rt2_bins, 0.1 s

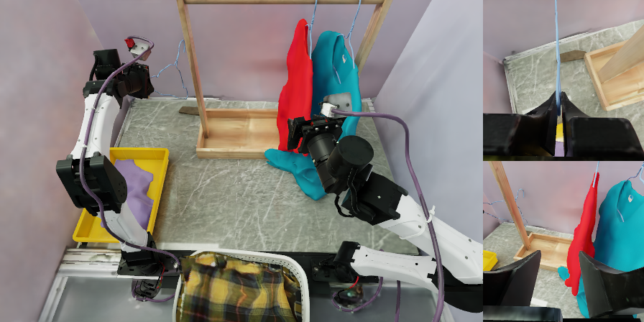R 245 -133 425, 97 23 7, 23 -97 0, 60. L 501 331 300, 85 -22 -48, -29 -95 -8, 3. Camera -185 -11 884, 56 4 -83, 3 -100 -2

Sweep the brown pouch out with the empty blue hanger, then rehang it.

0 128 128 128 128 128 128 73 126 128 128 128 129 129 255
